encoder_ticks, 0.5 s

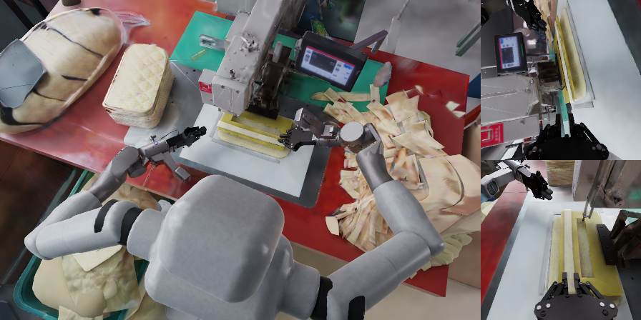R joints 65 42 -82 -77 43 7 54, 459 -28 73, -2 81 -59, 100 2 0, 11. L joints 34 49 -5 -107 56 -26 10, 396 242 68, 77 -61 -21, -16 13 -98, 13. Camera -20 -46 1050, 34 12 -93, 34 -94 0
2788,2525,1119,1173,2539,2127,2663,11,2433,2610,1993,833,2680,1752,2163,13

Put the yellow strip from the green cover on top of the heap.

2796,2532,1124,1160,2544,2143,2660,0,2434,2611,1992,834,2680,1754,2163,14
